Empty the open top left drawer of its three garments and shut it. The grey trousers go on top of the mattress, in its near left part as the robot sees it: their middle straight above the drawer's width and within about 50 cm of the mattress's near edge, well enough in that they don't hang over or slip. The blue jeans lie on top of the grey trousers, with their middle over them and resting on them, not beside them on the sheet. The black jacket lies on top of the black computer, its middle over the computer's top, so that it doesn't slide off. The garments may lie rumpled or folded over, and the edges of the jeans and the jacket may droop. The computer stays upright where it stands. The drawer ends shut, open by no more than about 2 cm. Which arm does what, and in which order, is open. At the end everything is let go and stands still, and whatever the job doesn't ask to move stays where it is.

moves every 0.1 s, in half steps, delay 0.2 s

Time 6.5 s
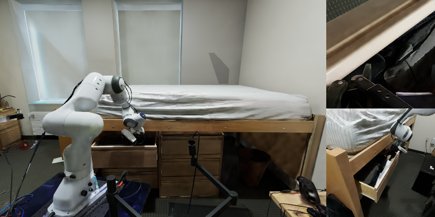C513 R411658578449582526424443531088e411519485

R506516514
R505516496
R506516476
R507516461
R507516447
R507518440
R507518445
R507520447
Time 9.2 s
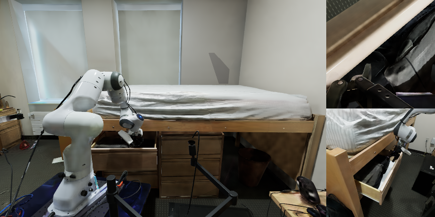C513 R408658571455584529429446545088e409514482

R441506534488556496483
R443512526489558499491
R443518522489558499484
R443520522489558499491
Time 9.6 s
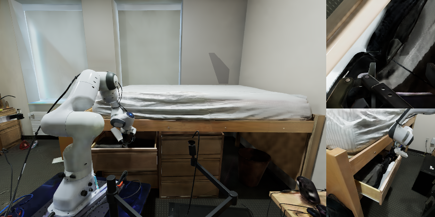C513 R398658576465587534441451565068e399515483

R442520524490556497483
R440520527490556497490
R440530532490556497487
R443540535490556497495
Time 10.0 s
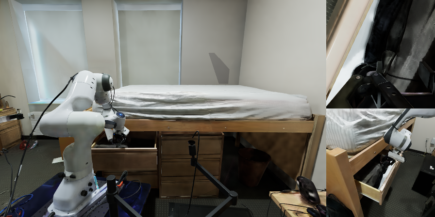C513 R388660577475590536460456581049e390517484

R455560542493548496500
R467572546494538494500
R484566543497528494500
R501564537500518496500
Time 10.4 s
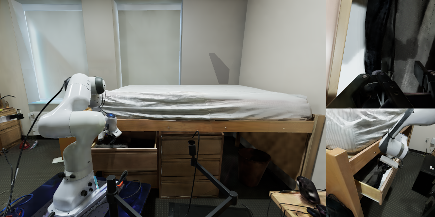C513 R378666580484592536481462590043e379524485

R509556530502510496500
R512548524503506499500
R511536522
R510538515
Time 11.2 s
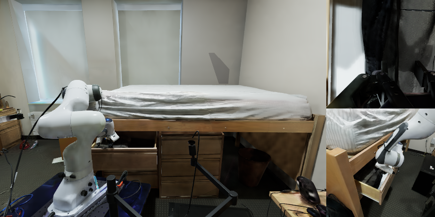C513 R377676583488592537486462591044e375534488

R509554491
R511558488
R510558485
R511558483
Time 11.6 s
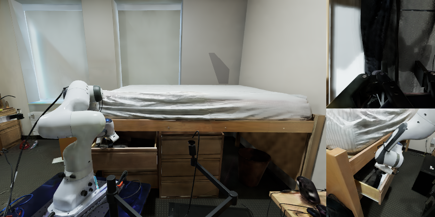C513 R377676584488592538486461591044e376535488

R510558481
R510556481
R510556481
R510556481
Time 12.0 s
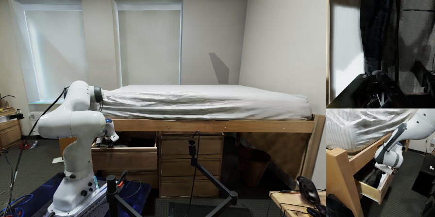C513 R377676585488591539487460591044e376535489

R510556481
R510556481
R510556481496500500460
R511556479496500500460
R509558478496500500460
R510560473493500501468
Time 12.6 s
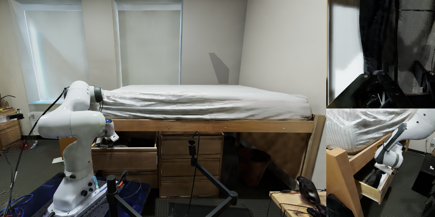C513 R377675586489591539487459590033e376536489

R508560472493500501479
R506550480495500502488
R506544480495500502491
R506544480495500502491
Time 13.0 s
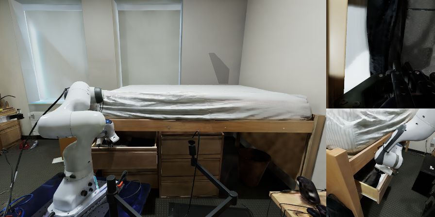C513 R377678585489591539486460591009e376537489

R506544480495500502491
R506544480
R506544480
R506544480
R506544480
R506544480
R506544480
R506544480
R506544480
R506544480
R506544480
R506544480
R506544480
R506544480
R506544480
R506544480
R506544480
R506544480
R506544480
R506510485
R504476488
R505448487
R504418484
R502400474499500502491
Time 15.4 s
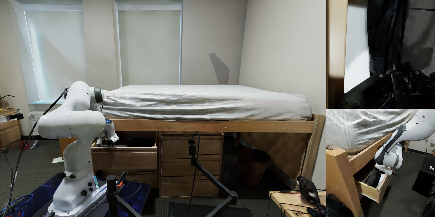C513 R377677585489592538486460591009e376535488

R501390464
R502386454502500505491
R506386446504498505491
R506384442504496505491
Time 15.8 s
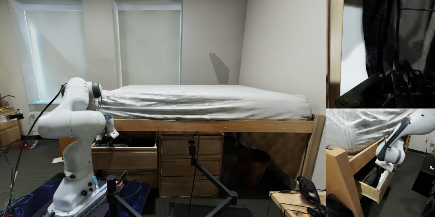C513 R378665584489591539486459590009e376526485

R505382439506494506491
R507380440507492504491
R507378440509492505491
R509374437507494504491
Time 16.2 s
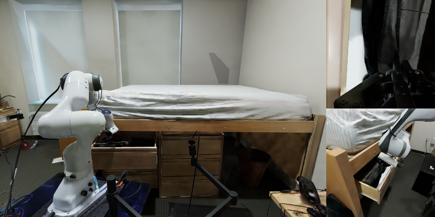C513 R378652578488590542485457589009e379513480

R510368433507494504491
R512362430506496501491
R510358426506496501491
R509356428506498501491
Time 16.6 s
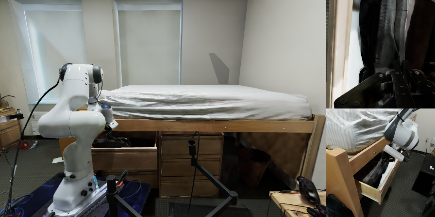C513 R380637572486588544484454587009e384501471

R509354428
R509348435507502504491
R508342438511502506491
R507334445512502507491
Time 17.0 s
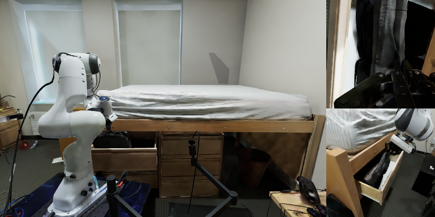C513 R382619566487587547482451585009e387489457

R508328455514502507491
R508326459516504508491
R507326461518504509491
R507328461518506509491
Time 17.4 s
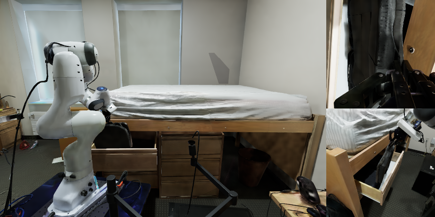C513 R384597563488584554482445582009e392480439

R512326464516506508491
R515326467517506507491
R518324471518506505491
R517326473516506504491
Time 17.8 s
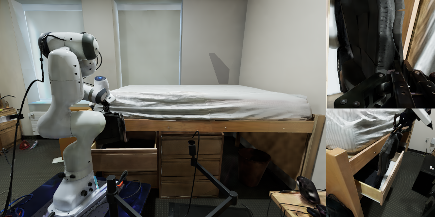C513 R385575560487578561486438577009e399475422

R516328474517506502491
R512374477512504502491
R508416484508504502491
R506456489
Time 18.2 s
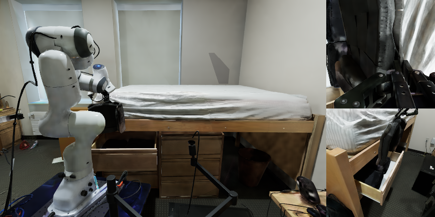C513 R387553558487573568488431572009e401475408

R505478496
R505484498
R505482498
R504482500
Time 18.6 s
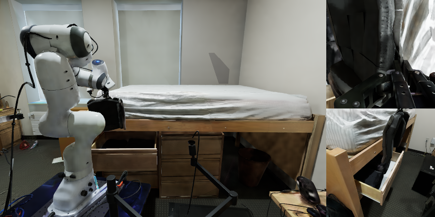C513 R387549557486572568489430571009e401475403

R503484499
R500486500
R499490502
R499494502
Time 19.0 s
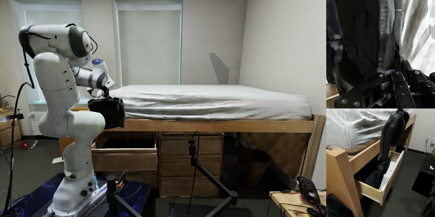C513 R387548557487571569490430571009e400475402

hold
hold
hold
hold
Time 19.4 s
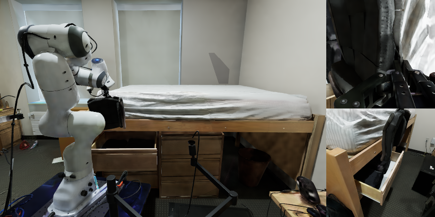C513 R387547556487571569490430571009e400475401

hold
hold
hold
hold
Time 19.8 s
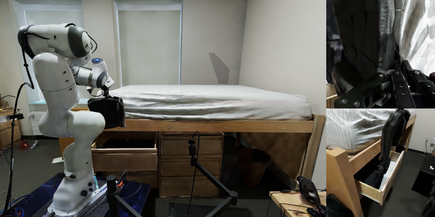C513 R387547556487571569490430571009e400475401

hold
hold
hold
hold
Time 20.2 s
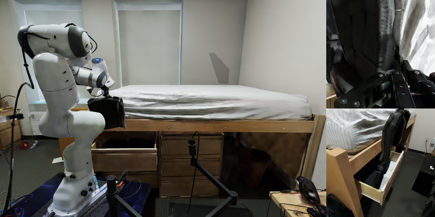C513 R387547556487571569490430571009e400475401

hold
hold
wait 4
R501454507505502498491
R503406515512504499491
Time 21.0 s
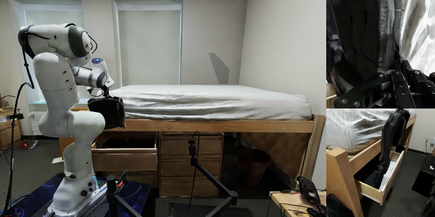C513 R387547557487572569490430571009e400475401

R503364520518508500491
R502342517520510501491
R502336513520510501491
R503338511519510503491
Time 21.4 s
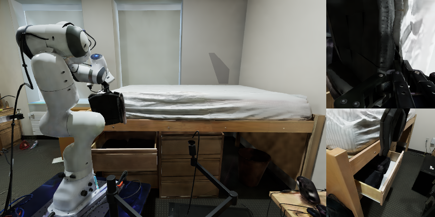C513 R388532561489566574491425565009e399475400

R504342514519510503491
R506344519520510501491
R505350534520512501491
R504354548521512502491
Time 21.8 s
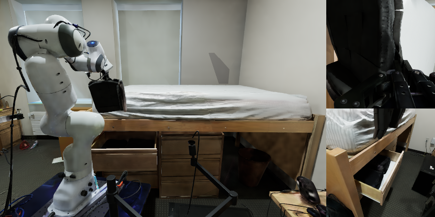C513 R388507564492557582494418557009e396476396

R504368574523510503491
R505382602523508503491
R505416618521504502491
R505442627521502502491
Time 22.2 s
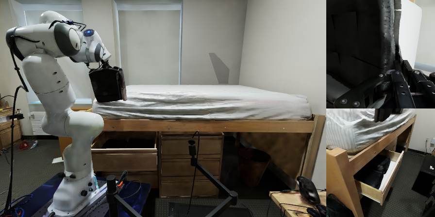C513 R389486570497548588497412548009e394476400

R503462628519500503491
R501474600514500503491
R499478597514500503491
R496478597517500502491
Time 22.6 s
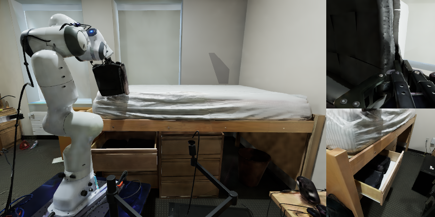C513 R390481585498541591498409541009e394475413

R497478605519500503491
R495484588516500504491
R496486593516498504491
R496484597519498503491
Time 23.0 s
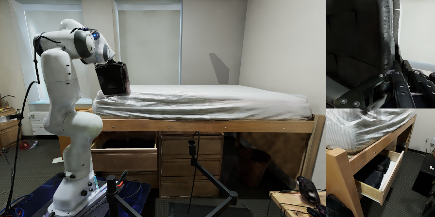C513 R390480597498537593498407537009e396475425

R494482605519498503491
R494484589516498504491
R492488593514496503491
R492488597512496502491
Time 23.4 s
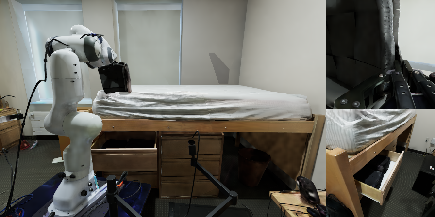C513 R391480609499532595498405532009e399478437

R491488599512496502491
R486494608512496502491
R485496614512496502491
R481498612511496501491
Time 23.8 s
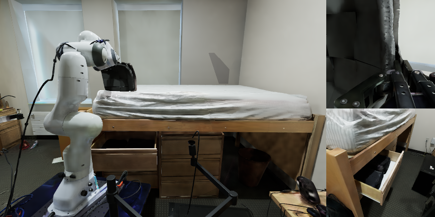C513 R392479620499528596499404528009e401483449

R481500614511498501491
R482500615511498501491
R481500610510498498491
R479518604508498497491
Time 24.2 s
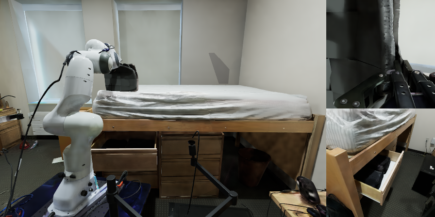C513 R392481634498525597500403525009e403492463

R478534597506496497491
R477546590506496497491
R477560578505496496491
R475570568505496496491
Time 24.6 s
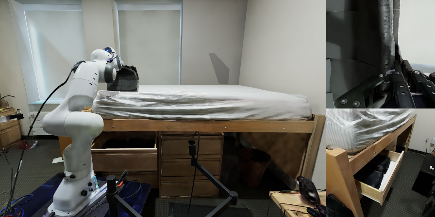C513 R393486647498524597502403524009e402504476

R474576558503496495491
R474580550503496495491
R469580545501496494491
R471576539501496494491
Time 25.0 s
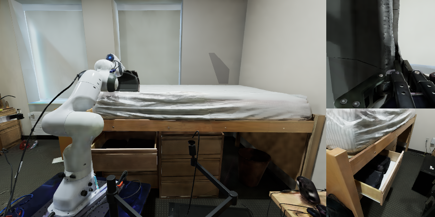C513 R393499655498525597502403525009e401517484

R471578534500496496491
R472574528502496496491
R470566523502494496491
R469542515502494496491
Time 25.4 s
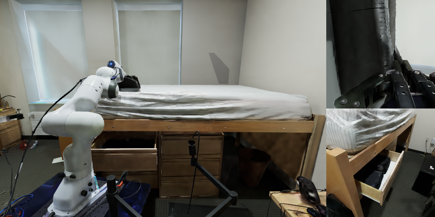C513 R393511660499527596501404527009e400526489

R467538512502494496491
R465536511504494497491
R464538508502494496491
R464538508503494499491
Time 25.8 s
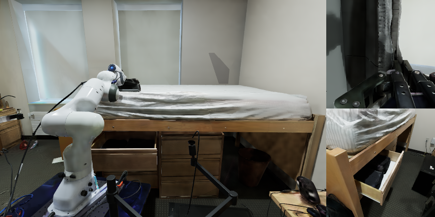C513 R394517662499527596501404527009e400531491

R465534506503494499491
R465530506503494499491
R465530506
R466530505
